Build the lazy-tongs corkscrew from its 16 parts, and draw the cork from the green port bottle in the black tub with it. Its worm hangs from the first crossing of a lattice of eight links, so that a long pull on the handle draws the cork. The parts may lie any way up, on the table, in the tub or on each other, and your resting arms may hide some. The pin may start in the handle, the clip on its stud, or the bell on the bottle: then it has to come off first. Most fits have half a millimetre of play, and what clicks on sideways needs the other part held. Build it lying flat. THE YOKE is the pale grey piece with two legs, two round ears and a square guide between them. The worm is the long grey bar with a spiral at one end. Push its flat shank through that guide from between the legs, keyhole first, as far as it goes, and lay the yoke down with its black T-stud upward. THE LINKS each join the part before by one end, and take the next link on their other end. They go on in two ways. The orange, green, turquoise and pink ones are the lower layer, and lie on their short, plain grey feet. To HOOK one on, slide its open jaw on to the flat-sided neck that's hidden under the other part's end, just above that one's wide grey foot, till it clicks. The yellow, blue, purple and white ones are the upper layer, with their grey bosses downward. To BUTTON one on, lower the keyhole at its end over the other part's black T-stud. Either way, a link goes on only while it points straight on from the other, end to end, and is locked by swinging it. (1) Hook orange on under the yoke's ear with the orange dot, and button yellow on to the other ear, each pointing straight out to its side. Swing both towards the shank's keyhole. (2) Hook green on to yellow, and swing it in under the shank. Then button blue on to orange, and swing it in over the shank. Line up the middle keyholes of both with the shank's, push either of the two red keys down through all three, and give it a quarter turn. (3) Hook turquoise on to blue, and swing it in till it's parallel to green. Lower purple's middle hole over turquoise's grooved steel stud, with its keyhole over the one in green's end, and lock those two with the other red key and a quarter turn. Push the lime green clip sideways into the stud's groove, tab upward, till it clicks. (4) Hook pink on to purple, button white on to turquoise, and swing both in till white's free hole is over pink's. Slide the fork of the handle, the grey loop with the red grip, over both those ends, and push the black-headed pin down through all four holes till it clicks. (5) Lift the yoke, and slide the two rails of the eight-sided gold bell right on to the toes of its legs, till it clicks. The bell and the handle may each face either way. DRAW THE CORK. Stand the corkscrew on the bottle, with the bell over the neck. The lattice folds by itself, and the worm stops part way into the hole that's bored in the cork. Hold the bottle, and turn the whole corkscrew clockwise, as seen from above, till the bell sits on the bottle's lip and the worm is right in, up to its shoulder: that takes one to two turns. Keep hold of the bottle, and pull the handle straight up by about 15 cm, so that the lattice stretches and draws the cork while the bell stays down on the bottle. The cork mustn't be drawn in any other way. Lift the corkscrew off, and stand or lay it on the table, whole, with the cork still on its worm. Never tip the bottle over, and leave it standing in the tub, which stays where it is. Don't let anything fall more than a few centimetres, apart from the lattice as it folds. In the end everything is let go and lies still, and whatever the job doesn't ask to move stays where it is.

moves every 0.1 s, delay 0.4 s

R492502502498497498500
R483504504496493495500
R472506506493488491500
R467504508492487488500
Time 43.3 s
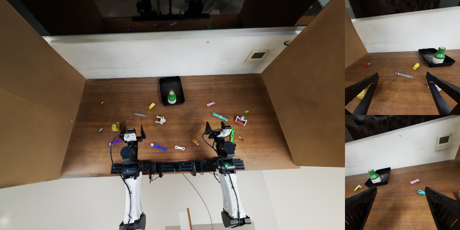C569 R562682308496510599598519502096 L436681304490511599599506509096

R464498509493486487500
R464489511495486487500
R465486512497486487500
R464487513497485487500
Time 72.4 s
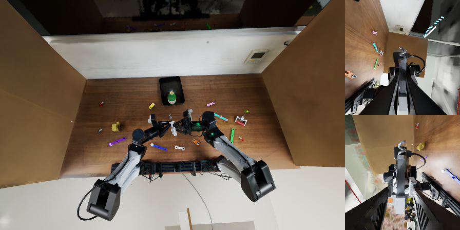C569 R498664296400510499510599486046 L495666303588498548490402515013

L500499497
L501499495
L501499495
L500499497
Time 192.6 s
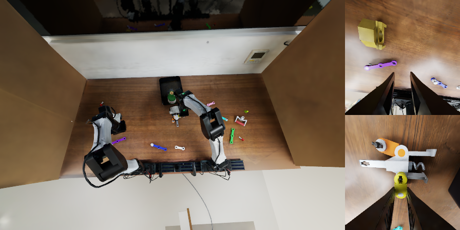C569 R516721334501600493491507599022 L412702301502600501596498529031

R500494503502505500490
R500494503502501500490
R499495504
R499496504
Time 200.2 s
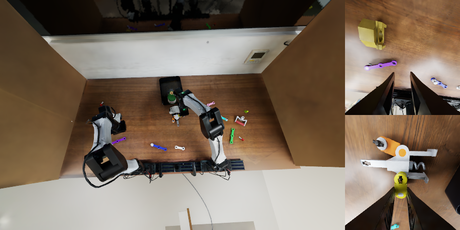C569 R517720335502600493486507599022 L412702301501600501596498529031

R500495501
R499495501
R499495501
R499495501
R500495501
R499496501
R499496501
R500498500
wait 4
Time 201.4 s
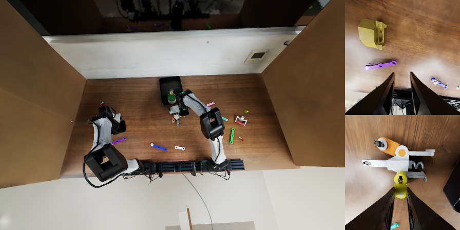C569 R516719335502600494486506599022 L412702301501600501596498529031

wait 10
R501501500
hold
hold
hold
hold
R501502499
R501504500
R501505499
R502506498
R502508498
R501508499
R501508499
R501509499
R502509499
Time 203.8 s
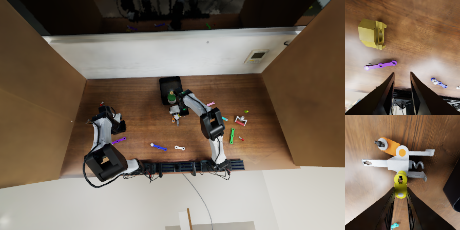C569 R517719335502600494486506599022 L412702301501600501596498529031

R502508499
R501507499
R502507499
R502507499
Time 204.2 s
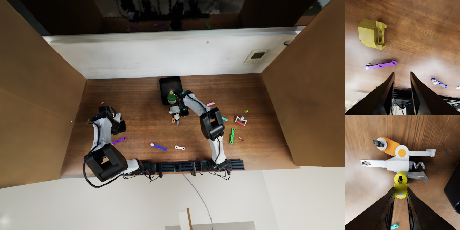C569 R516720335502600495486506599022 L412702301501600501596498529031

R502507498
R501505499
R501504499
R501504500
R501504499
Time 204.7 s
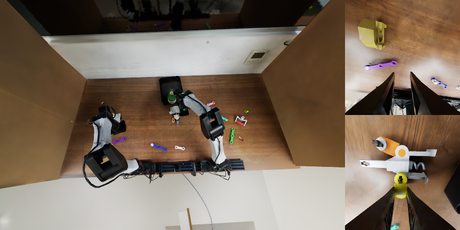C569 R517721335502600495486505599022 L412702301501600501596498529031

R501504500
R500504499
R500504499
R500503499
R500503499
R500502500
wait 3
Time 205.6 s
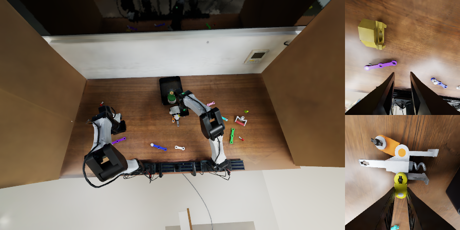C569 R517721335502600494487506599022 L412702301501600501596498529031

hold
R500500500
R499502500500501499490
R499503500
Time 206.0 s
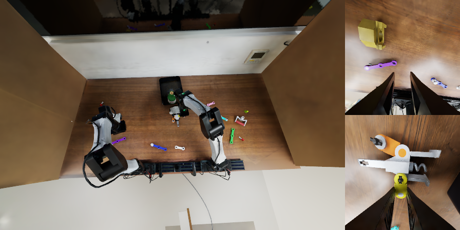C569 R517722335502600494486506599022 L412702301501600501596498529031

R499504500501502499490
R499503500
R499503499
R500503498
R500503498
R501503498
R501503499
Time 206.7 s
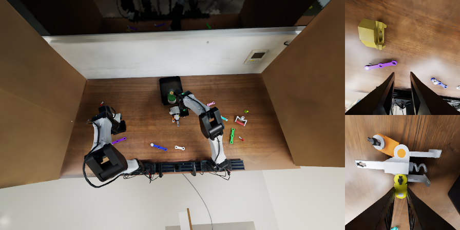C569 R517723335502600494486506599022 L412702301501600501596498529031

R501503499
R500503498
R500503498
R501503498
R501503499500503499490
R501503499
R501502499
R501502499
R501503499
R501502498500509499490
R501501497500515499490
R500501495500521500490
R500501494500524500490
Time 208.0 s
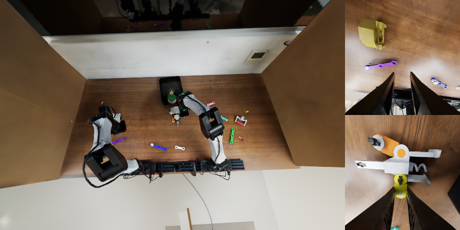C569 R517723335502600494487506599022 L412702301501600501596498529031

R499502494500525500490
R498501493500526500490
R498501494500527500490
R499501494500528500490
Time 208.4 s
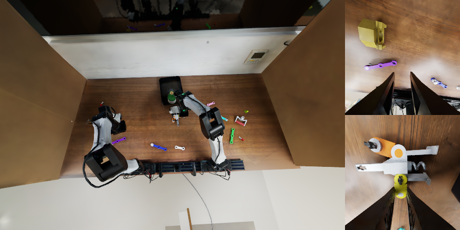C569 R517723334502600494499506600022 L412702301501600501596498529031

R498501494500528500490
R498501494500528500490
R497501494500527500490
R496501494500527499490
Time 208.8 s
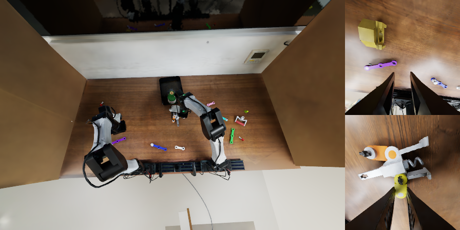C569 R517723333500600494523506597022 L412702301501600501596498529031

R496501495500527499490
R496501495500527499490
R497501496500520499490
R498501496500513499490
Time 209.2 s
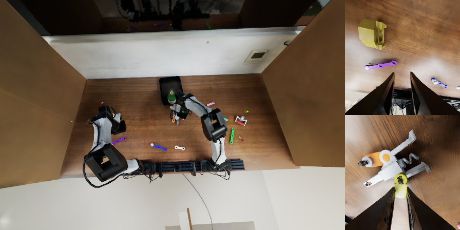C569 R516723331497600494547507588022 L412702301501600501596498529031

R499501498500507499490
R499501498500504499490
R500501498
R500501498
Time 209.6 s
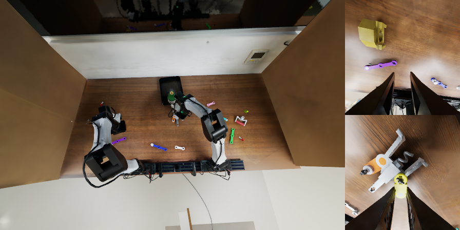C569 R515723330497600494565507575022 L412702301501600501596498529031

hold
hold
hold
hold
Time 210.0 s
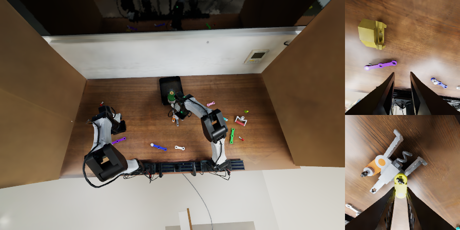C569 R515723330496600494569507573022 L412702301501600501596498529031

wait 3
R500501498501500499523
R500501498501500499523
R500500498500500499518
R498496501
R498496502
R498496502
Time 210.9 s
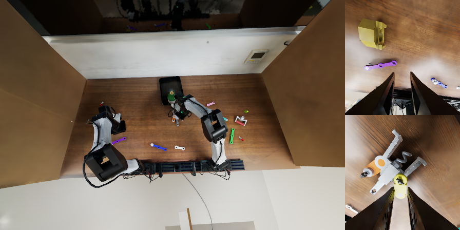C569 R515723330497600494569506572035 L412702301501600501596498529031

R498496502
R498496503
R498496503
R498496503
R498497503
R499497502
R499498501
hold
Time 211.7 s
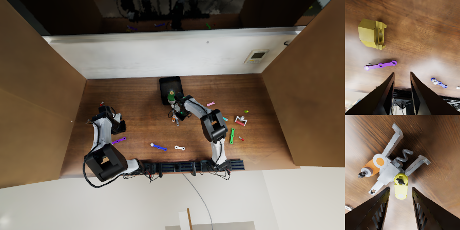C569 R515724330497600494569506572044 L412702301501600501596498529031

hold
hold
R501493500
R501487501
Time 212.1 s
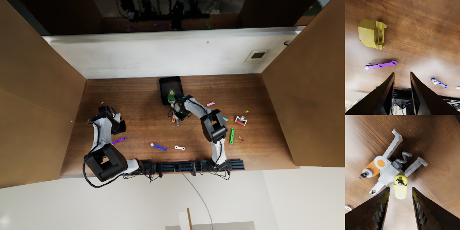C569 R514723330497600495569506572044 L412702301501600501596498529031

R502465503
R502445505
R513453501506505502500
R525468496509510504500
R525485491506509502500
R533498486503512500500
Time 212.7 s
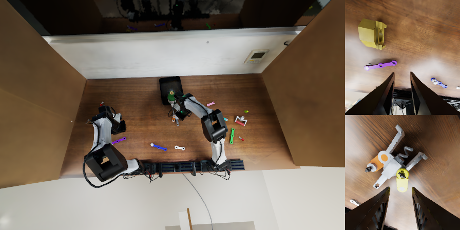C569 R515718329499600490569507572044 L412702301501600501596498529031

R537504483502514500500
R544503477502517499500
R534498485504514500500
R533498485504514500500
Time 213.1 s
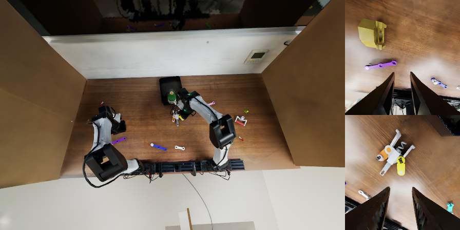C569 R520708327496600498573505568044 L412702301501600501596498529031

R536501482504515500500
R544502478503517500500
R534501484503514500500
R533501484503514500500
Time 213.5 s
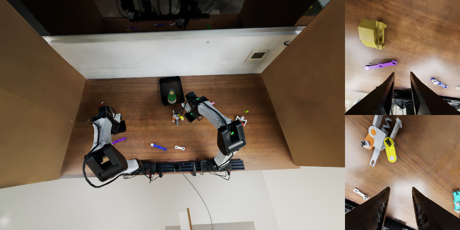C569 R530708322496600501581503559044 L412702301501600501596498529031

R535504481504514500500
R542504476504517500500
R532503482503513500500
R532503483503513500500
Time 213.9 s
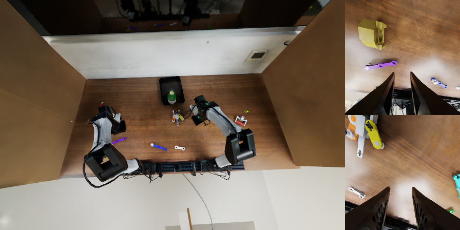C569 R541708317496600505588501547044 L412702301501600501596498529031

R535505480503514500500
R541505476503516500500
R530504482503512500500
R530505482503511499490
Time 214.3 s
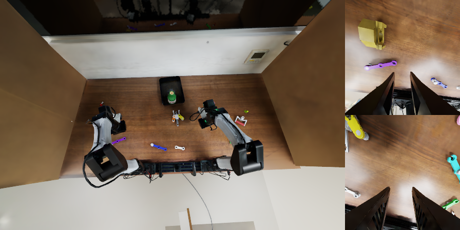C569 R551707312497599510594500534044 L412702301501600501596498529031

R533507479502512500490
R540507475503514500494
R529506480502509500500
R527506480502508500500
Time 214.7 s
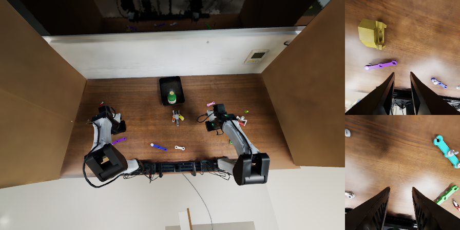C569 R562707306498599514598499520041 L412702301501600501596498529031

R530507478502509500500
R535508474503511501500
R524507480502507501500
R522508481503506502500
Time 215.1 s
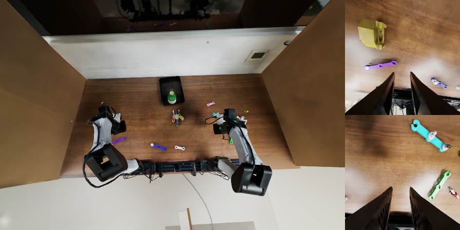C569 R573707301501599517600498504034 L412702301501600501596498529031

R525508480503508502500
R531508476504510502500
R521507483503506502500
R518510485503504502500
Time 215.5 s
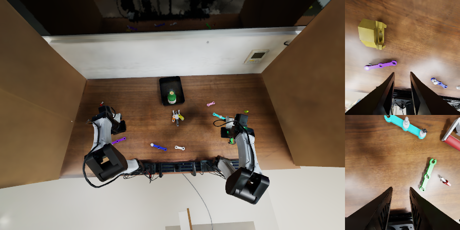C569 R585707295506598519599496490034 L412702301501600501596498529031

R516513487503504502500
R516514486503505503500
R511515487502504504500
R506514490502502504500
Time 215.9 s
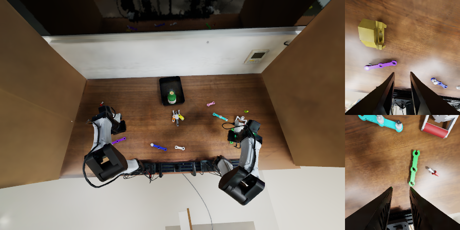C569 R595707289509597521597496476034 L412702301501600501596498529031

R500517494501500504500
R497518498501499503500
R495519498500499504500
R494519497500499504500
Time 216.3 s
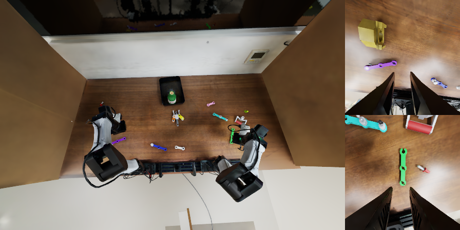C569 R603708286511597524595496468034 L412702301501600501596498529031

R494519497500500504500
R494519497500500504500
R494517497500500504500
R493514496500500504500
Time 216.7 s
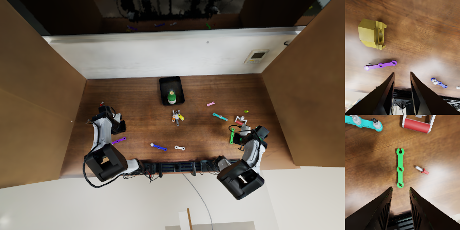C569 R605711286512596524595497468034 L412702301501600501596498529031

R492511496501500503500
R493510496501500503500
R493509496501500503500
R495506497
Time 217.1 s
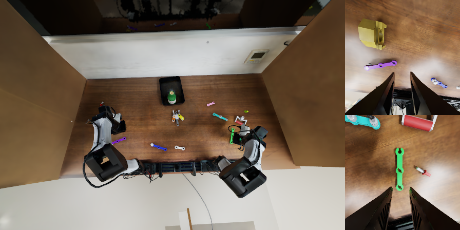C569 R605714287511596524595497468034 L412702301501600501596498529031

R497503499
hold
hold
hold
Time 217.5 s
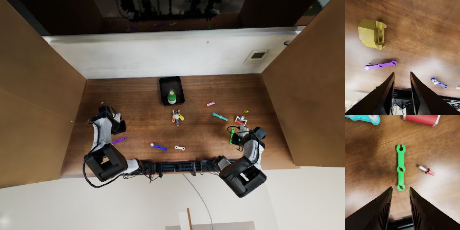C569 R604716286509597524595499468034 L412702301501600501596498529031

hold
R501506502
R501512505501499500500
R500516504
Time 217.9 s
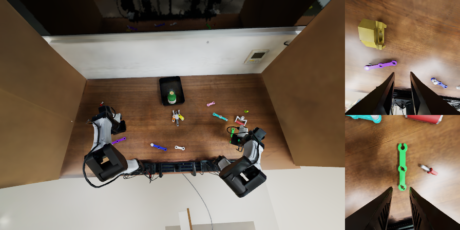C569 R603716286508597525595500468034 L412702301501600501596498529031

R497518502498499502500
R497516502
R498514502
R497510501
R497509501
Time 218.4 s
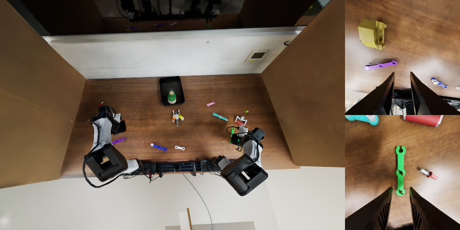C569 R605719287510596527595499468034 L412702301501600501596498529031

R497509501
R497511501
R497510501
R497509501
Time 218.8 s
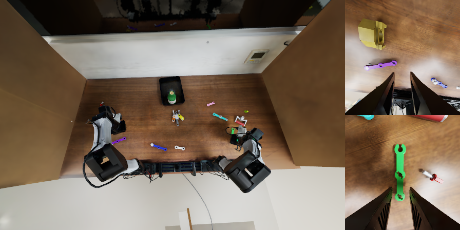C569 R605723288510596527595499469034 L412702301501600501596498529031

R497506500
R497505500
R497504500
R497504500
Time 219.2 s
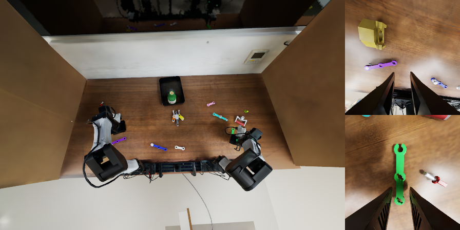C569 R605725289510596527595499469034 L412702301501600501596498529031

R497503500
R497503499
R498503499
R499502499
hold
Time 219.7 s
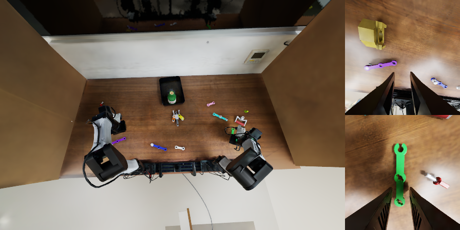C569 R605725289509596527595499470034 L412702301501600501596498529031

hold
hold
R501500499500500500467
R500500499500500500467
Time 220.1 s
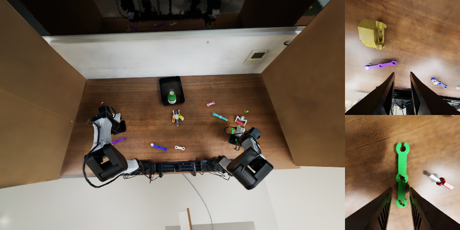C569 R604726289508596526595500469034 L412702301501600501596498529031

R500500499500500500488
R501500500500500500487
R500500500500500500487
hold
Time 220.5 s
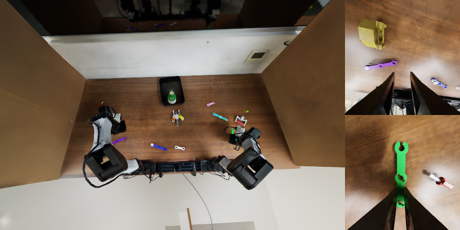C569 R604726289509596526595500469014 L412702301501600501596498529031

R500492499 L507500504501505500500
R500484499 L515501509502510499500
R502471501 L525501514504516497500
R507459506503500497490 L532502518506521496500
R513450512505500495490 L537502519507523495500
R514448512505500494490 L540503518507524494500
R501463513505495495490 L540502518507525494500
R490477516505490495490 L540502518507525493500
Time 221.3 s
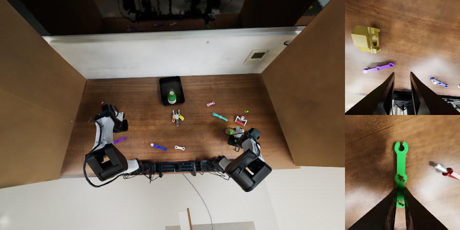C569 R601724285504598521595503469014 L416702304502600503598498520031

R475488517504484497490 L539502517506524493500
R467493516503481498490 L538503516506524493500
R471496511502485499490 L529504512504518495500
R468500508501485500490 L528505513504518495500
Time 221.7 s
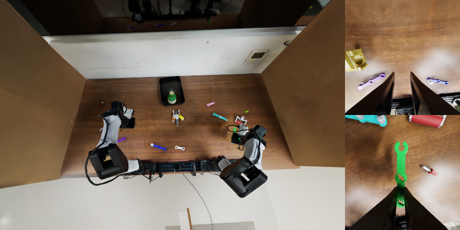C569 R601713287506597523596501471014 L428703311507599509600493495031

R464501509500484500490 L530505515504519495500
R470500507500487500490 L527504513503517495500
R470500508501487500490 L528503515504518495500
R466500509501486499490 L529500520506519494500
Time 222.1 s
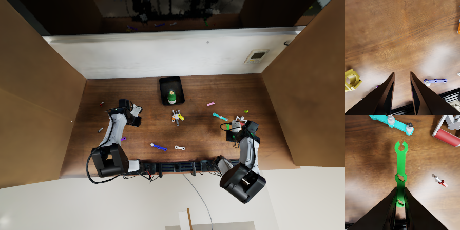C569 R592711293503596526600500490014 L438702316514598514596491473031

R471500509502488500490 L526498519506517495500
R471499510502488499490 L528498519506518495500
R467500511502486500490 L531498521506520495500
R471500510501488500490 L527498520506517495500
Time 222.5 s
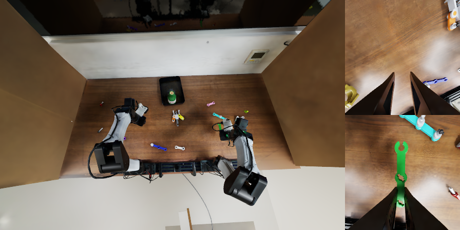C569 R580713295497597525600501509014 L446705319519597513589489457031

R471502510500488500490 L528498520506518494491
R467501512501486500490 L530498520507519494491
R471499512502488500490 L528498519506518495495
R470496515502487500490 L530498518506519494500
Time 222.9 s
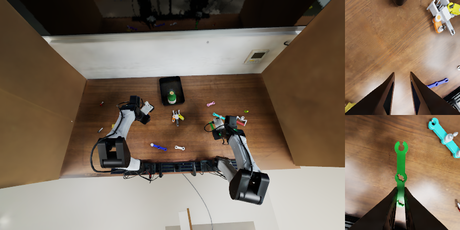C569 R569713298493597525596500527014 L454705323525596514580488441031

R466495518503486500490 L532498520506520494500
R470493520504488501490 L528498518506517495500
R468491522505487501490 L530498518506518494500
R463491523505485501490 L532498519507520494500
